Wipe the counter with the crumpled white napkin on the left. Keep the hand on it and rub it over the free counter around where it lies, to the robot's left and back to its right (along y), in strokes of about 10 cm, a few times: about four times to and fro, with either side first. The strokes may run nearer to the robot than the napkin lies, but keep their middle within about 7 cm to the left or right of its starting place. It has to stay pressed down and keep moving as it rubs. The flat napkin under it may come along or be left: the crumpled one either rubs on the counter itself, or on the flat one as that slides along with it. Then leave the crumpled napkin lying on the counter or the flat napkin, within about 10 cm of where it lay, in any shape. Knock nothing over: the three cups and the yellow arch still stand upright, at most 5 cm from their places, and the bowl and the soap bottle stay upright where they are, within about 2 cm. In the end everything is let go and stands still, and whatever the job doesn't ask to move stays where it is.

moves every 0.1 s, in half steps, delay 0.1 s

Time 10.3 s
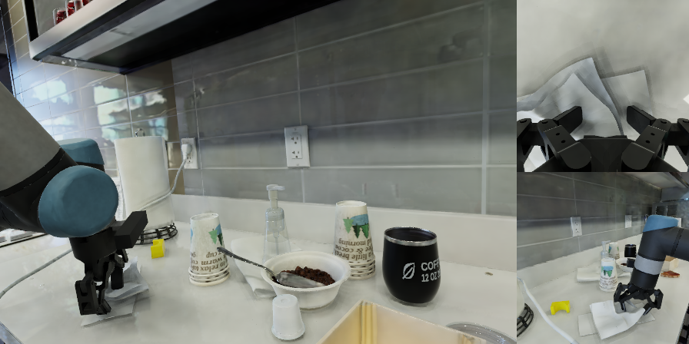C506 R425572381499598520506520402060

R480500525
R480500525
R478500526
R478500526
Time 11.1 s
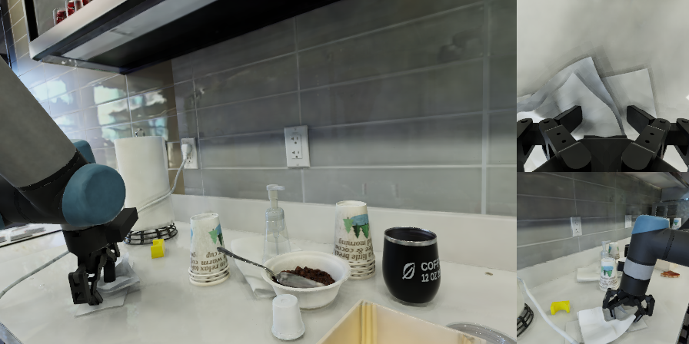C506 R417572389499598520506520402060

R524502477
R524500477
R524500477
R524500477
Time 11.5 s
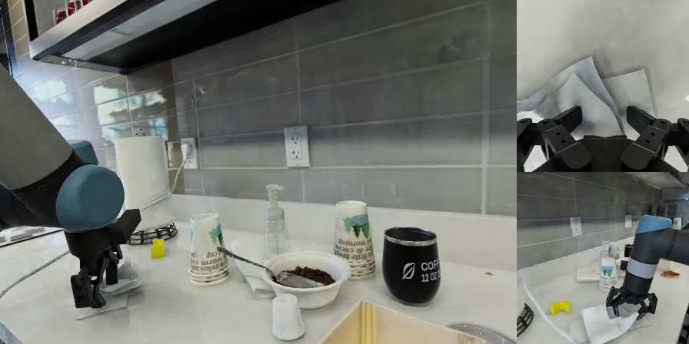C506 R420573386499598520506520402060

R523500476
R523500476
R525500475
R525500475
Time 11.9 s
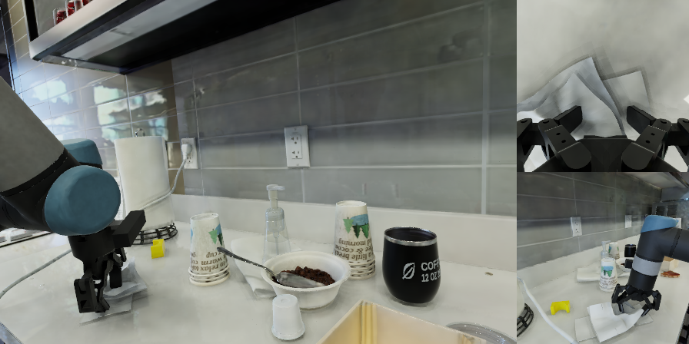C506 R424573381499598520506520402060

R525500475
R523500476
R523500476
R523500476
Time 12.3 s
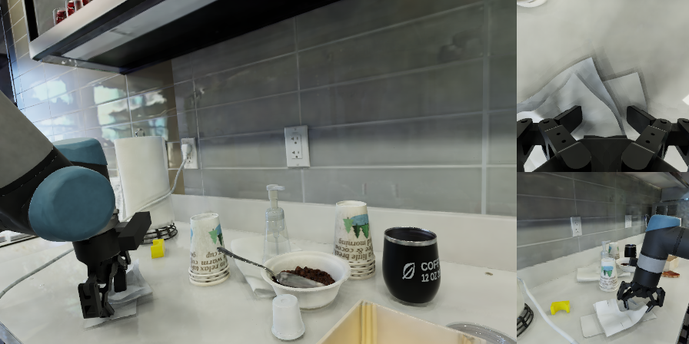C506 R429572377499598520506520402060

R523500476
R525500475
R524500473
R523500476
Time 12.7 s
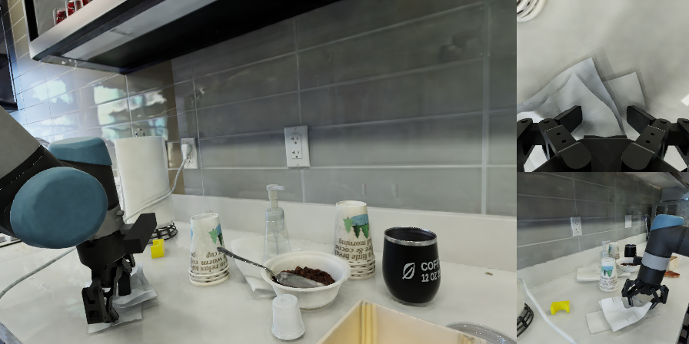C506 R432572374499598520506520402060

R505500493
R490500510
R478500522
R479500523
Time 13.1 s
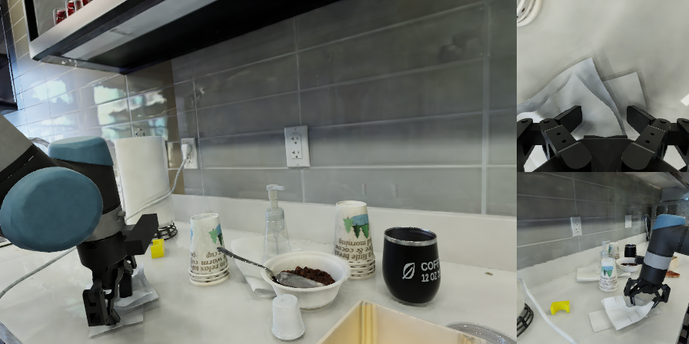C506 R433572372499598520506520402060

R478500526
R480500525
R480500525
R479500523
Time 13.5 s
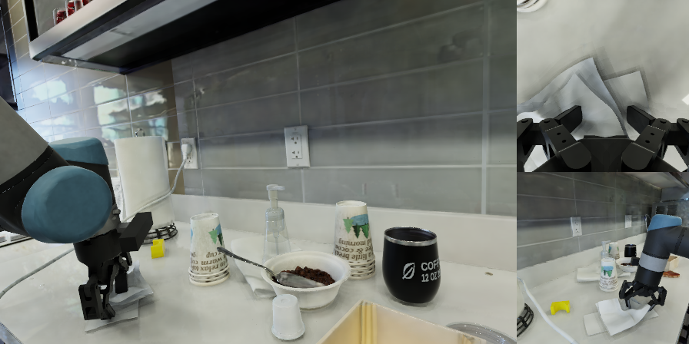C506 R429572377499598520506520402060

R477502524
R477502524
R478500526
R480500525
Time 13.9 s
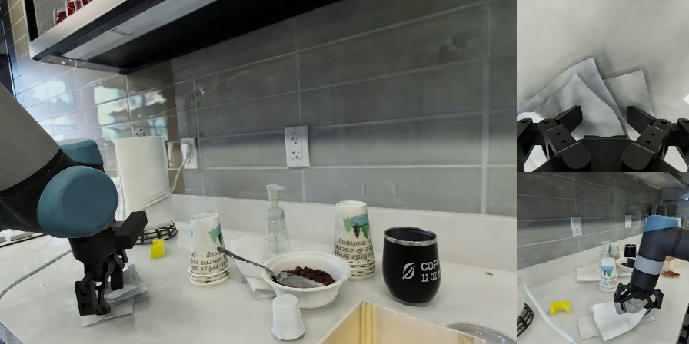C506 R425573381499598520506520402060

R480500525
R479500523
R478500526
R478500526
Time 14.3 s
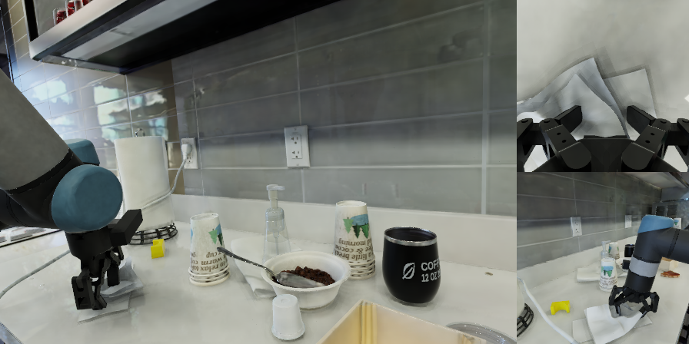C506 R421572385499598520506520402060

R478502526
R479500523
R497500506
R512500489
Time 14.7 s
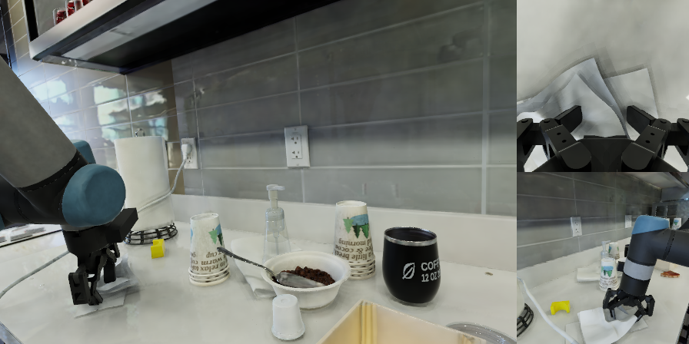C506 R417572389499598520506520402060

R524502477
R523500476
R524500477
R524500477
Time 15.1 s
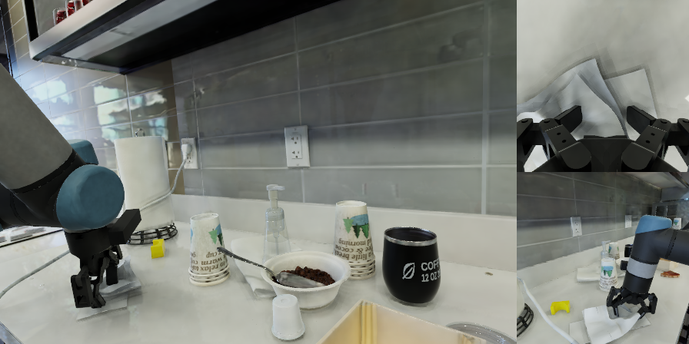C506 R420572385499598520506520402060

R524500477
R523500476
R523500476
R525500475
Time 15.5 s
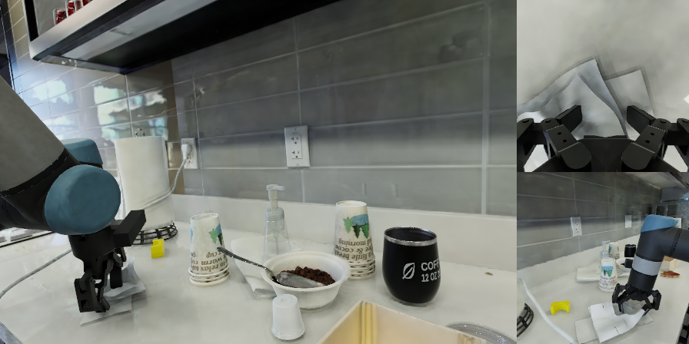C506 R424572381499598520506520402060

R525500475
R523500476
R523502476
R523500476
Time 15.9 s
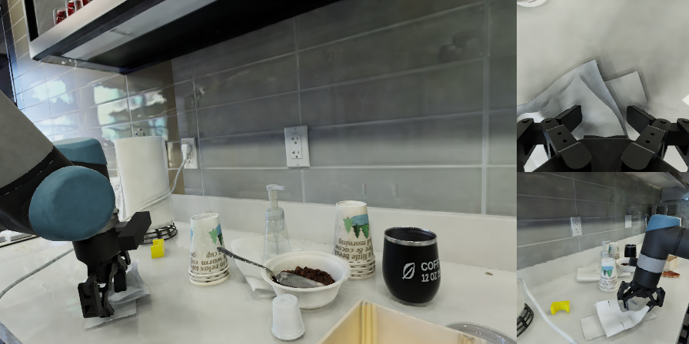C506 R428572377499598520506520402060

R524500473
R524500473
R525502475
R523500476
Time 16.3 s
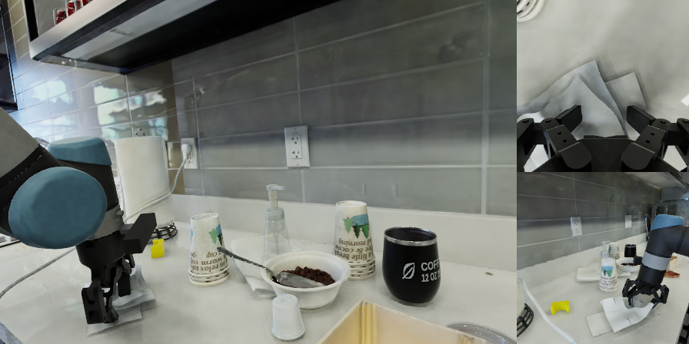C506 R433572373499598520506520402060

R506500494
R490500510
R479502523
R479500523
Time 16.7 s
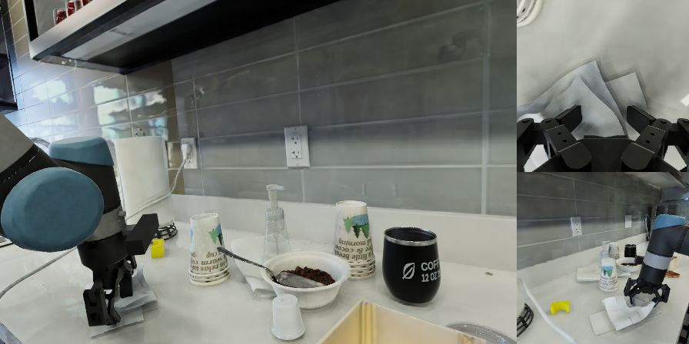C506 R433572372499598520506520402060

R477500524
R479500523
R479500523
R479500523
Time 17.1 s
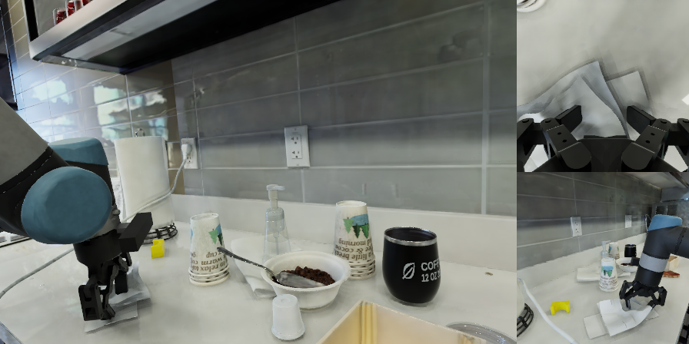C506 R429573376499598520506520402060

R478500526
R478500526
R478500526
R479500523
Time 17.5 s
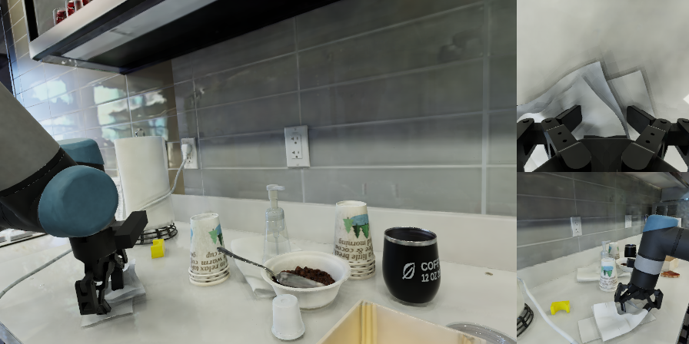C506 R425572381499598520506520402060

R479500523
R480500525
R478500526
R478500526
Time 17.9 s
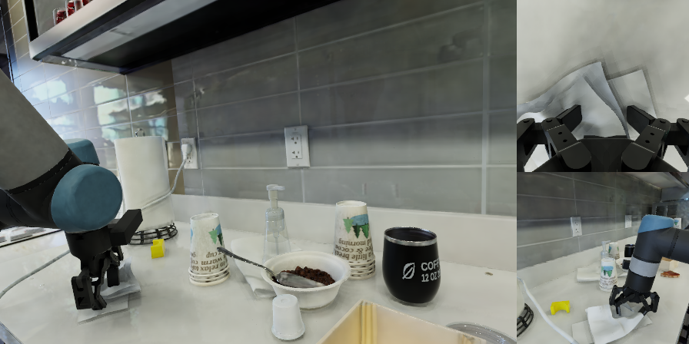C506 R421572385499598520506520402060

R478500526
R480502525
R497502506
R512502489
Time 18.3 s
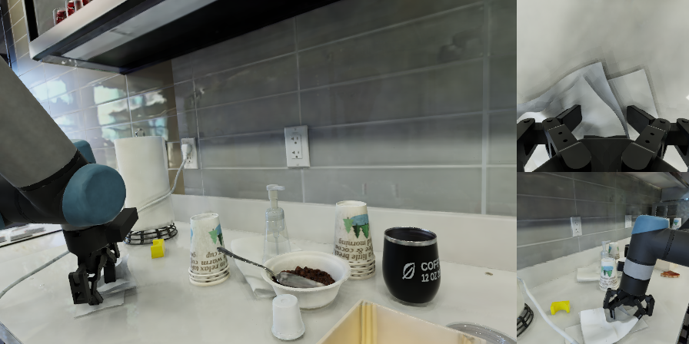C506 R417572389499598520506520402060

R524500477
R524500477
R523500476
R521500477
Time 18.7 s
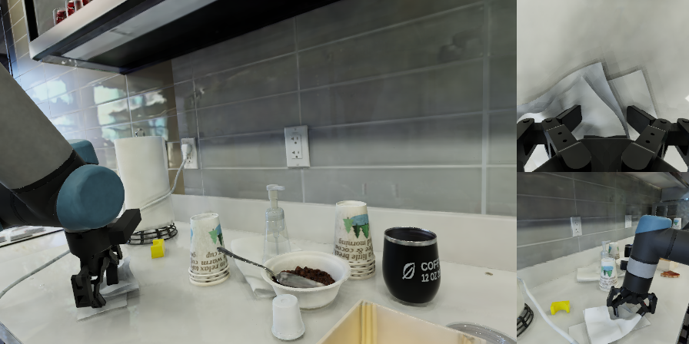C506 R420572386499598520506520402060

R523500476
R523500476
R525500475
R525500475
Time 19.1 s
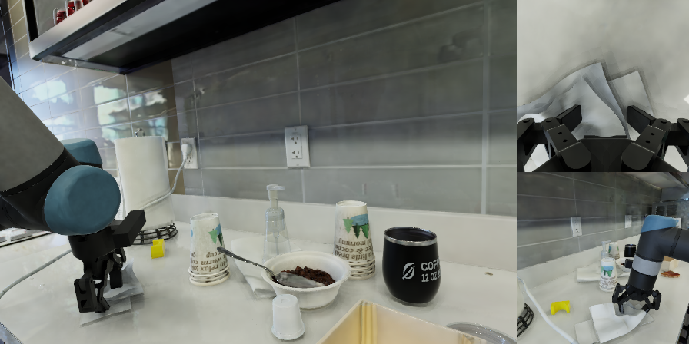C506 R424572381499598520506520402060

R525500475
R523500476
R523500476
R523500476
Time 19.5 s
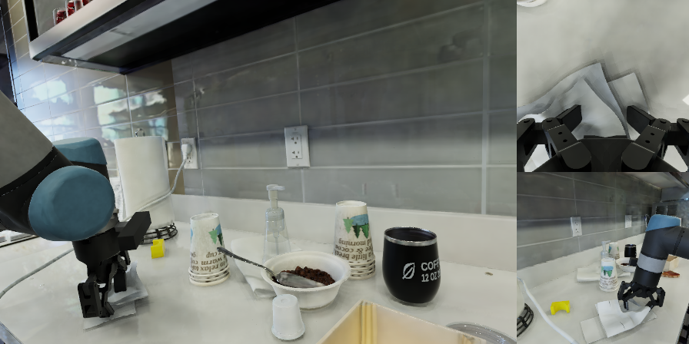C506 R428572377499598520506520402060

R525502475
R525502475
R525502475
R521500477
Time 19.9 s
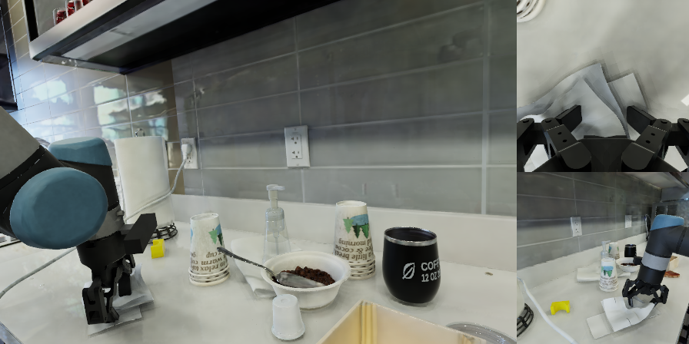C506 R433573373499598520506520402060

R514488483
R507476492
R502466499
R503466501
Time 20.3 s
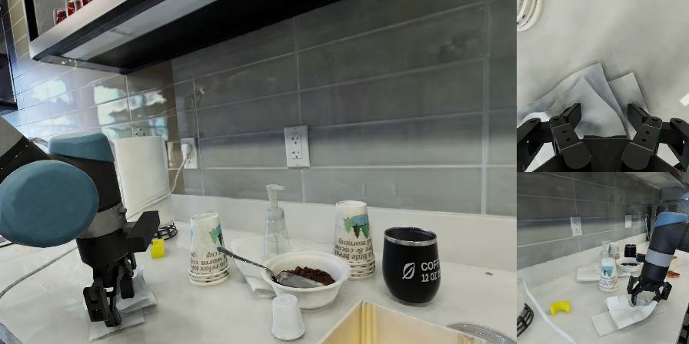C506 R435570370498598520506520402060

R503464501
R503466501
R502464503502498499526
R504466503502498499526
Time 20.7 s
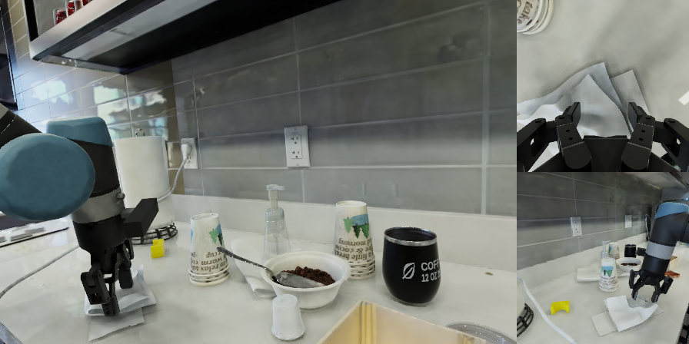C506 R434564370498598520506520402061

R504464503502500499524
R504464503500502500510
R502462503
R504462503
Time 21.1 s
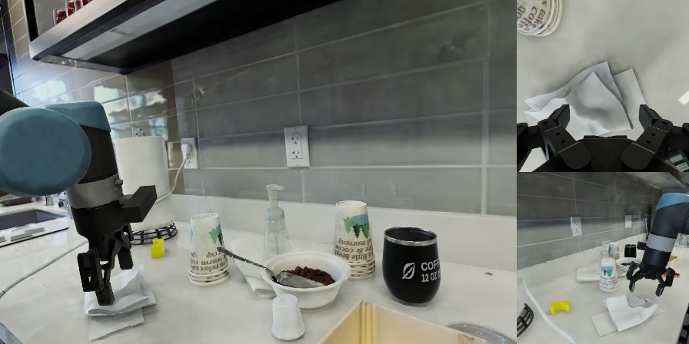C506 R435559370498598520506520402085

R503462501
R503462501
R502474503
R502486503
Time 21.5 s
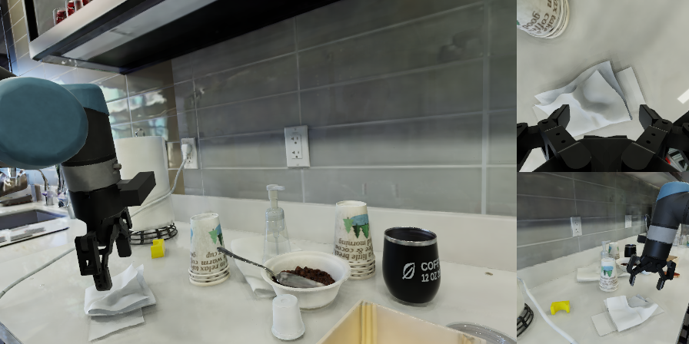C506 R434553370498598520506520402085

R502496503
R503496501
R503498501
R503498501
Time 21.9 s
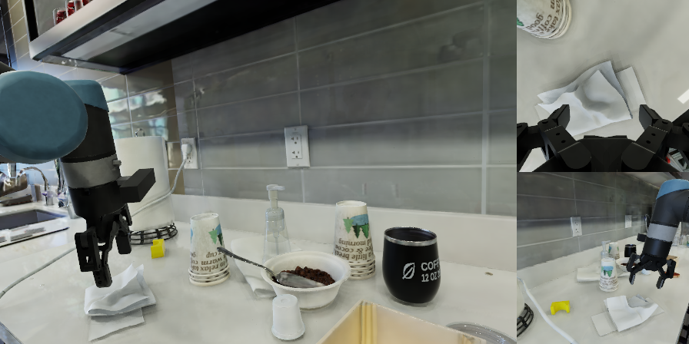C506 R435552370498598520506520402085

hold
hold
hold
hold
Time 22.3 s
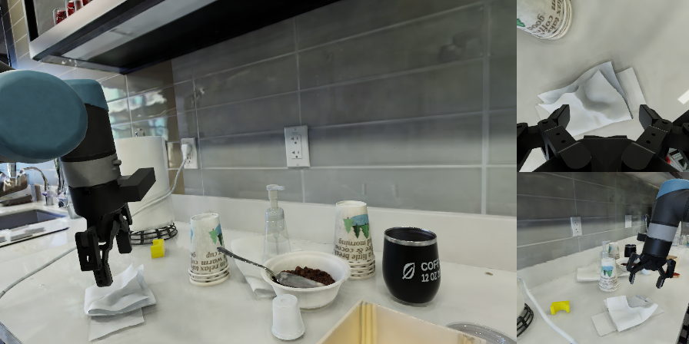C506 R435552370498598520506520402085

hold
hold
hold
hold
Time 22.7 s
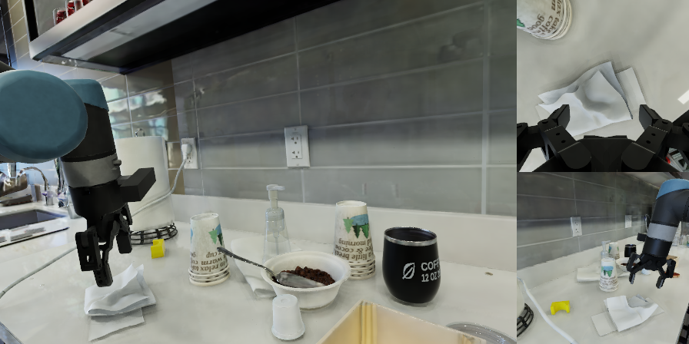C506 R435552370498598520506520402085

done
